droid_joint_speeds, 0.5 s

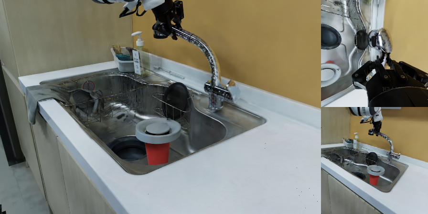R joints 34 37 -24 -79 13 151 97, 837 221 511, 61 8 -79, 79 1 61, 31. Camera 183 -538 663, 56 73 -40, 79 -61 0

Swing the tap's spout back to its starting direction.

[0.01, 0.16, -0.09, 0.25, -0.03, -0.13, 0.25, 0.99]
